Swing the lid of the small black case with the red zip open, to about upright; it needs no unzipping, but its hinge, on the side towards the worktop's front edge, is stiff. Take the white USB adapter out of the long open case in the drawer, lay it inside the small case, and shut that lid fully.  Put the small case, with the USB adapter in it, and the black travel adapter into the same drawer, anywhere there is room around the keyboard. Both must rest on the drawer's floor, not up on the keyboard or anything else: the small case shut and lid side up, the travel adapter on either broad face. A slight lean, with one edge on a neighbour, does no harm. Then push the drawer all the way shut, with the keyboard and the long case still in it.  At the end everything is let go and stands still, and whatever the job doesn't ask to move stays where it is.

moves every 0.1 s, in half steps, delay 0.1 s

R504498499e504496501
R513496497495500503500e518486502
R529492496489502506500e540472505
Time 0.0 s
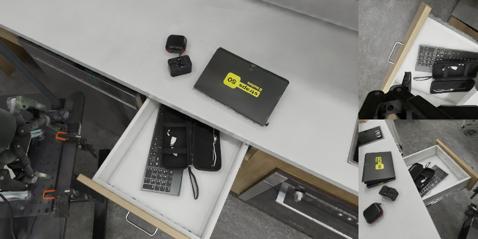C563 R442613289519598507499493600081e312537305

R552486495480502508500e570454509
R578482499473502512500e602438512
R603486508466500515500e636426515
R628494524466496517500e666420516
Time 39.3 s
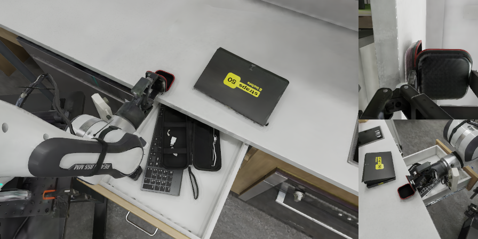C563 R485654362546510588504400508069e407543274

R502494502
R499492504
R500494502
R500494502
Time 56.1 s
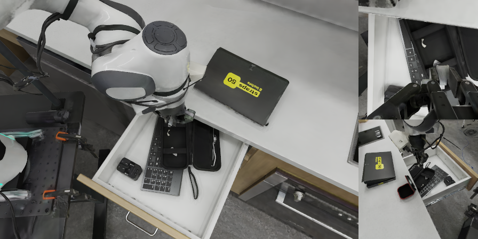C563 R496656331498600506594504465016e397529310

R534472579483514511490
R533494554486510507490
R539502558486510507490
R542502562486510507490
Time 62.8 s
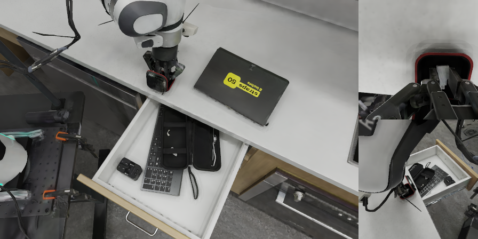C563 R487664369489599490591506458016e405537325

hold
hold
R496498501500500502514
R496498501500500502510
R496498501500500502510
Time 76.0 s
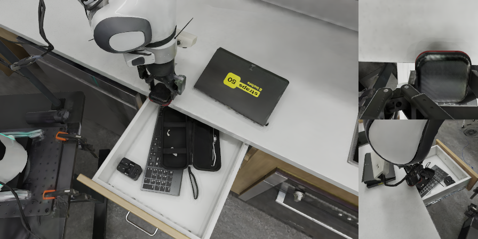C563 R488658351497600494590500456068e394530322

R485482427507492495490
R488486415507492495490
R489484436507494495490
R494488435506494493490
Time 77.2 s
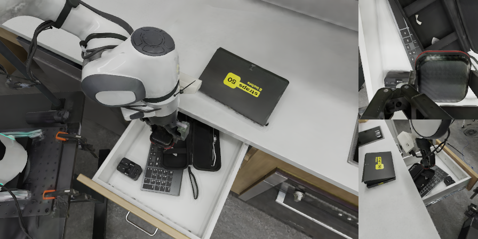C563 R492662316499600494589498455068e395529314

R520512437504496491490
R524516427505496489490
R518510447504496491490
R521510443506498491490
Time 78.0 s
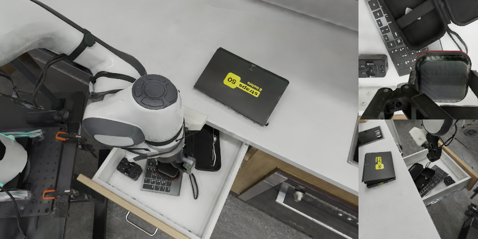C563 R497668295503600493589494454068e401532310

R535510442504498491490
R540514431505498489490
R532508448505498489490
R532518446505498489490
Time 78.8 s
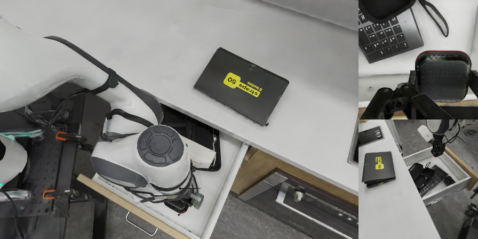C563 R502676276507599492588490453068e411538307

R537580471506496493490
R536582485506496493490
R534574493506496493490
R531560501506498491490
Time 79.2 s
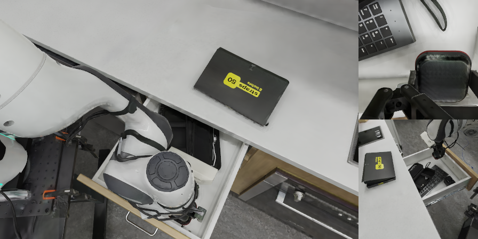C563 R505690270507599492588490453068e420546304

R528540502506498491490
R526526504506498491490
R524516503506498491490
R521512505506498491490
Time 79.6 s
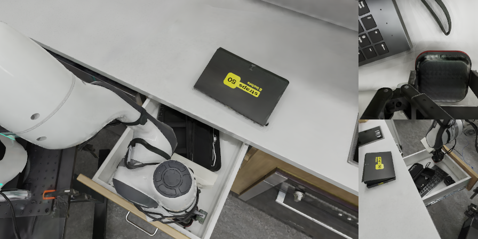C563 R506698270507599492588490453068e425552303

R520504504504498491490
R519504506504498493490
R517502506506498493490
R517504506506498493490e502504480
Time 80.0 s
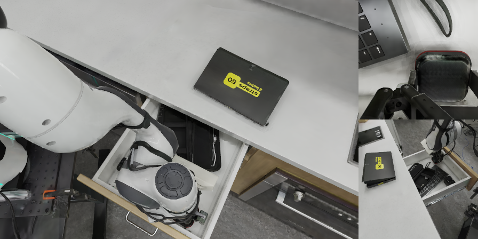C563 R507701270507599492588490453068e427554303

R517506506506498491490
R518502504506498491490
R516498503504498493490
R513500505504498493490
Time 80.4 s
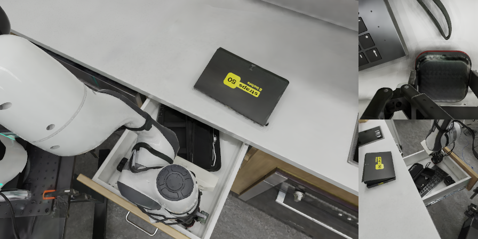C563 R508702270508599493588490453068e427555302

R511500505504498493490
R511500506504498493490
R511500506503498495490
R507500506503498495490
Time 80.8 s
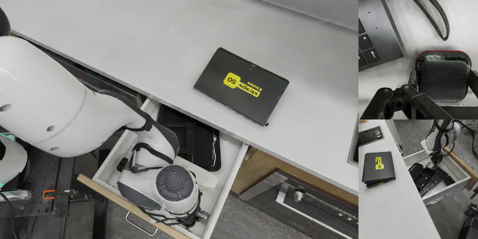C563 R508702270509599493588489453068e427555301

R503500505
hold
hold
R495500503
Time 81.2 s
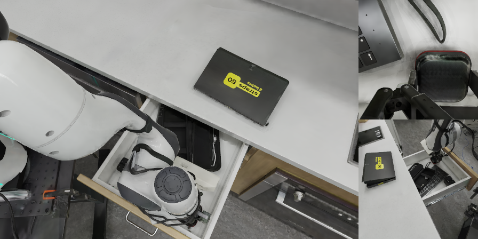C563 R510702270511599494588488454068e427555300

R495500503
R495500503
R496500501
R496500501
R496500501
R496500501
R496500501500500502514
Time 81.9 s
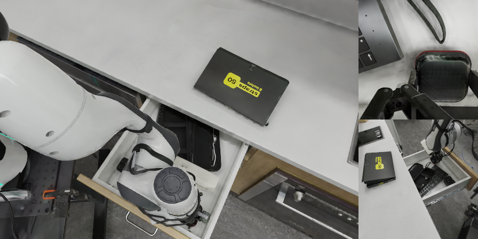C563 R510702270511599494588487454068e427555300

R496500501500500502511
R496500501500500502511
R498498502500500502506
R504490499
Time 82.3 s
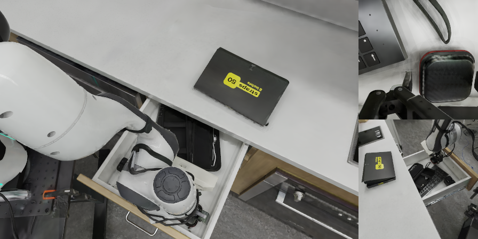C563 R508704271510599495588489454079e428556300

R507488497
R507488495
R507488495
R505488495
R503490497
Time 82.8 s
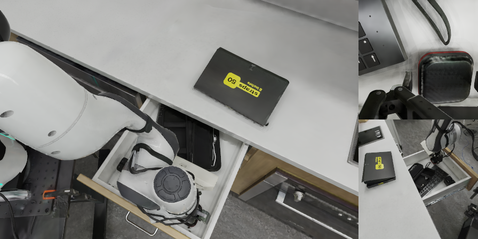C563 R509703271511599495588488454079e428556300

R500494498
R496474501
R491452502
R489426506
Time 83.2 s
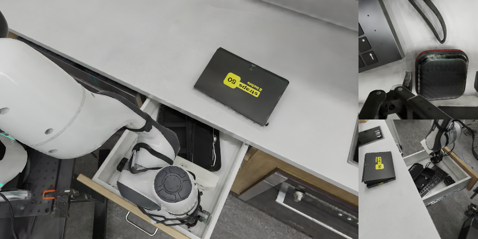C563 R510701270511599494588488454079e426554301

R484408507
R473386510
R467370511
R447366501502500500460
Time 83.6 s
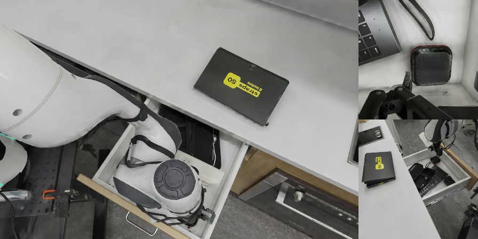C563 R511688271511599495588488454079e421547302

R430368491506500499460
R412406471513500499460
R401442456519498498460
R399474449521496498460
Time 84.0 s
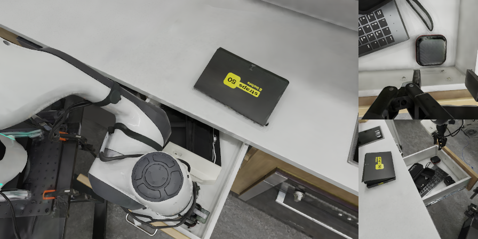C563 R504670269512599498587489453055e408536301

R401494448523496497460
R408500451524494495460
R415502457524494495465
R417504457526494493474
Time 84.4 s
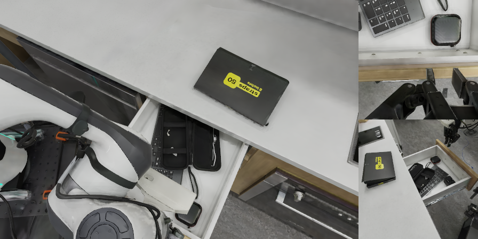C563 R491668259512599510588494452022e400531296

R418506455526496493482
R420508456524496493490
R427528461520496494500
R435548469518498494500
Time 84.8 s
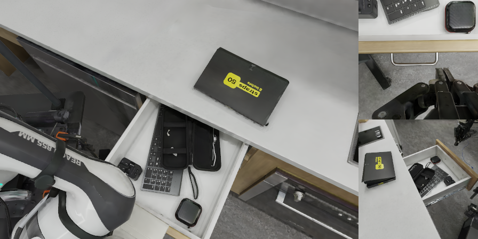C563 R479669252514596523588499453000e397530291

R444562477515498495500
R458584487509498498500
R473600494
R484608500
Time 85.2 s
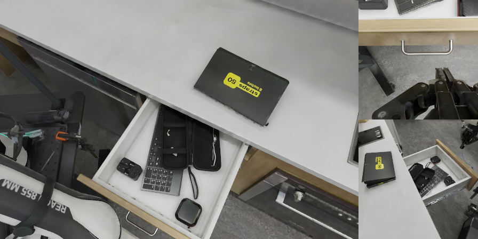C563 R470676249516594531588500453000e398532287

R491608502
R494598499
R497584495
R502568490
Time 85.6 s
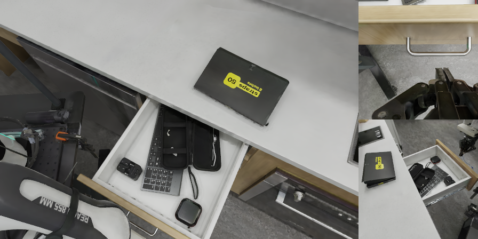C563 R467690252515594532589502454000e405538283

R505554487
R510542490
R511536494
R513530497
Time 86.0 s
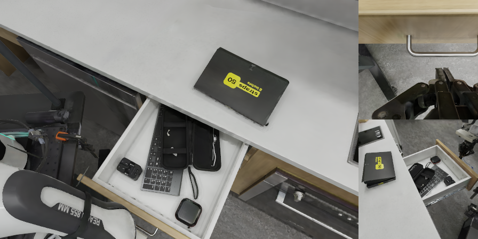C563 R468695253515594532589502454000e409540282

R513528499
R511528498
R510528500
R509528496
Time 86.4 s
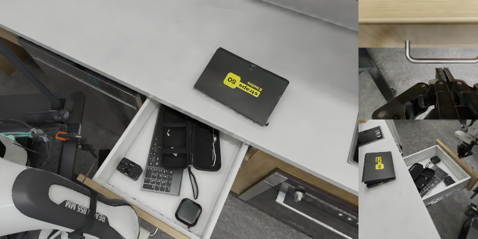C563 R469696254515593532589502454000e410541282

R508524492
R505522489
R505520487
R503518486
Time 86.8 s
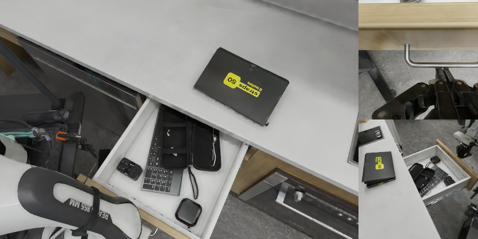C563 R469697255515593532589502454000e411542282

R503518486
R503516488
R502512492
R501506494
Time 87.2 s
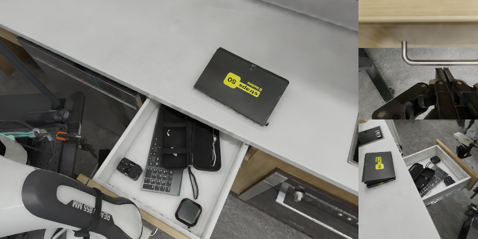C563 R470699254515594530589500454000e411543281

hold
hold
R502496502
R500496502
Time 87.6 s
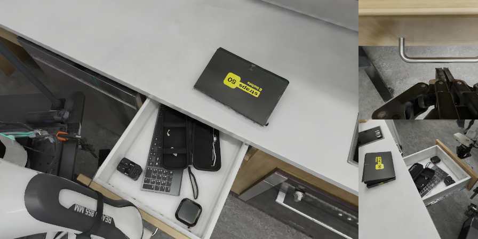C563 R470700254516594530589500453000e412544280

R500498502
R498498502
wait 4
R506498518
R515498534
R525498553
R529498564
R538496580
R546496600
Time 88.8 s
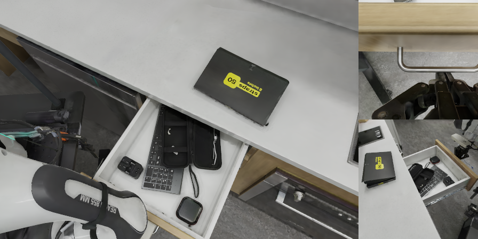C563 R473700258516594530589499454000e413544282

R547496602
R550494607
R550494607
R546496600
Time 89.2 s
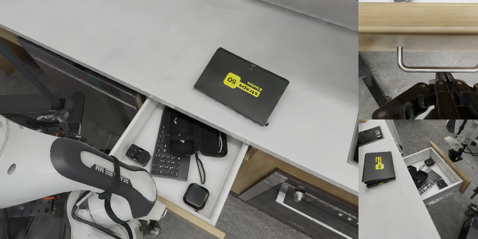C563 R479700270516594529589499454000e414544286

R548496601
R549496603
R550498599
R553498602
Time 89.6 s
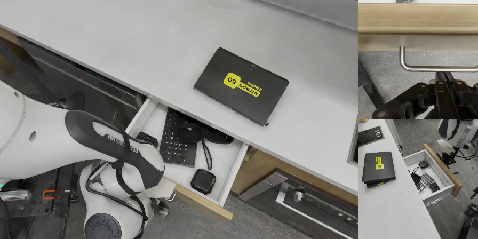C563 R484700282516594529589499455000e416544291

R557500605
R556500600
R557500603
R557500605
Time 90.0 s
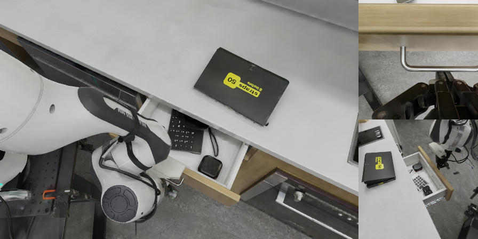C563 R490699294516594529589499454000e418545296

R556500600
R557500603
R559500603
R556502600
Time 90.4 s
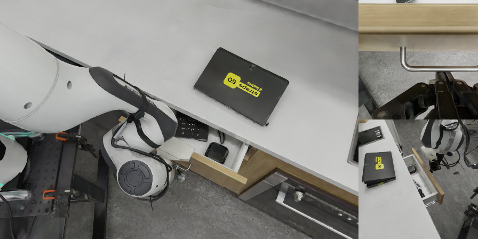C563 R498699308516594530589499454000e421547302

R556502600
R556502598
R552502591
R548502582
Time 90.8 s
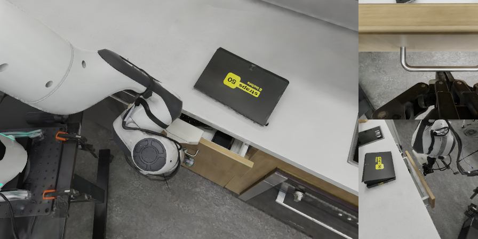C563 R504699320516594530589499454000e423549307

R542502571
R538502561
R532502548
R528502541
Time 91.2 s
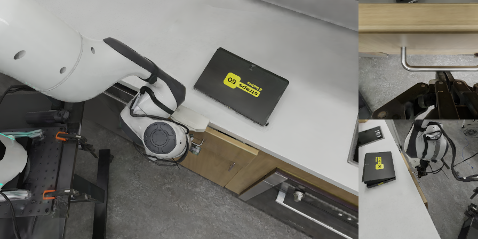C563 R508699328517594531589500454000e424551311

R525502534
R524502532
R522502531
R522502531
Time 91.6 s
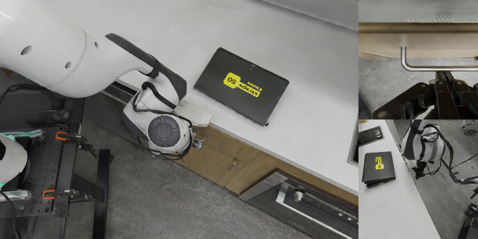C563 R509699331517594531589500454000e425552312

R521502527
R521502527
R522502529
R521502527
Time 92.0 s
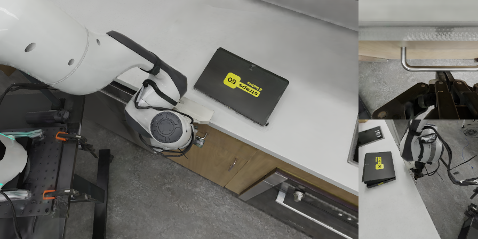C563 R511699333517594531589500453000e425553313

R518502522
R517502518
R513502513
R513502513
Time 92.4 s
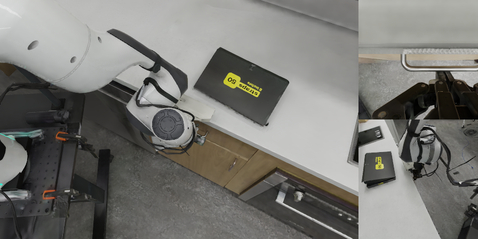C563 R511699335517594531589499453000e425553314

R513502513
R512502513
R511502515
R509500514
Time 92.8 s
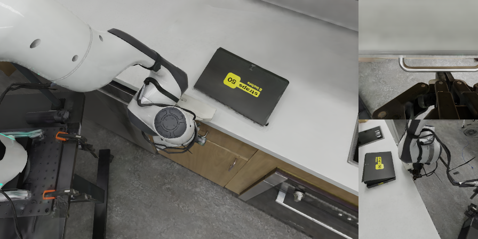C563 R512700334516594529588500453000e426554315

R507498514
R507496514
R505494513
R505494513
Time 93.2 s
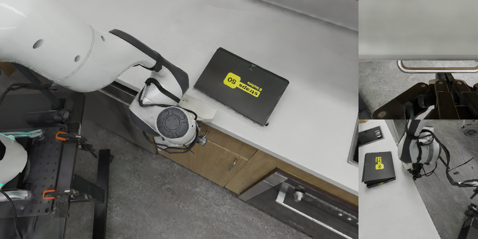C563 R512700334515594529588500453000e426554315

R505494513
R505494513
R505494513
R505494513
R493494492
R482494471
R470490448502500498540
R457486425502500498540
R442464401502498498540
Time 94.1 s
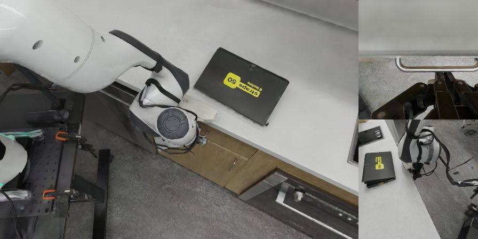C563 R513700333516594529588500453006e426554314

R424444389502498500540
R417432400502498500540
R415426412502498500540
R423446438500496502540
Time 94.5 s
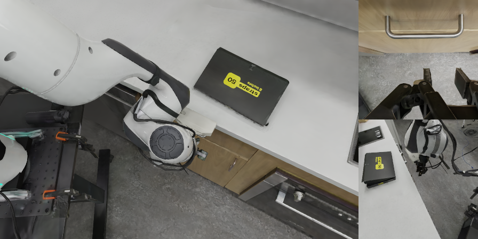C563 R511695321517594530588500452038e423550309

R429468458500496502540
R439486472500496502532
R444498475498496502524
R448502474498496502516
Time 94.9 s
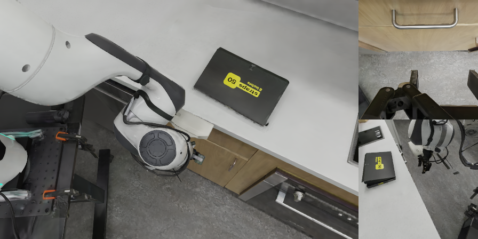C563 R508689317517594531588500452073e418544307

R450502475498496502508
R456500476
R465500482
R475502491
